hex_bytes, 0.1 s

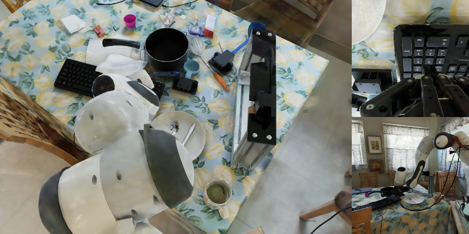R -120 889 546, 20 87 46, -95 5 32, 0. Camera 971, 0 89 45, 100 0 0

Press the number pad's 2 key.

800800800800800800FF5
